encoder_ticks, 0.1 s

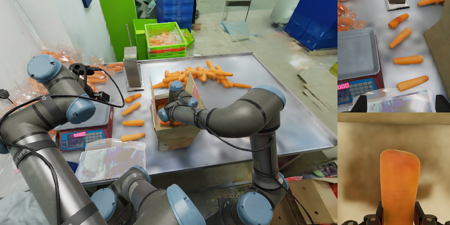R joints -50 -121 -95 -54 97 129, 549 33 47, -9 8 -99, -100 -3 9, 39. L joints -45 -53 -110 -86 72 41, 370 365 429, 48 1 -88, 0 -100 -1, 88. Camera -112 24 935, 64 3 -77, 3 -100 -1
1483,673,968,1435,3152,3512,39,1534,1443,797,1073,2870,2518,88

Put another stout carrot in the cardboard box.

1483,667,966,1442,3152,3512,0,1534,1443,797,1073,2870,2518,88
